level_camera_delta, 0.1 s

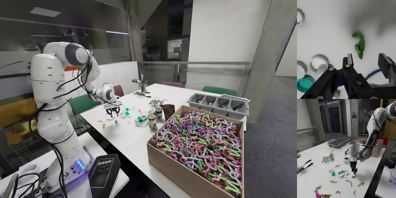R -379 566 880, -1 100 0, -97 -1 -26, 45. Camera 641, -3 41 91, 100 7 0

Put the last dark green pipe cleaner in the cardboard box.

R501501495500500499499
